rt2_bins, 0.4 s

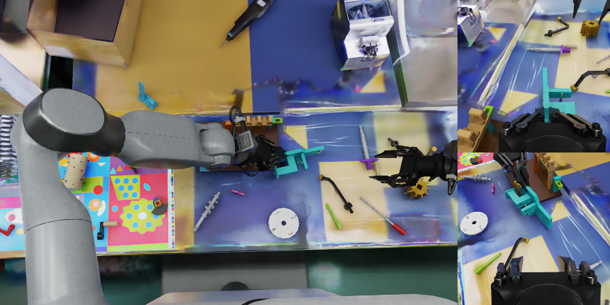R 359 -363 138, 19 57 -80, 93 -36 -3, 59. L 413 -141 87, 14 -69 -71, -98 -20 0, 10. Camera 136 23 1135, 26 -1 -96, -3 -100 0

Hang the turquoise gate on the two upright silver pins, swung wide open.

0 121 100 117 101 143 122 22 128 129 129 128 128 128 195
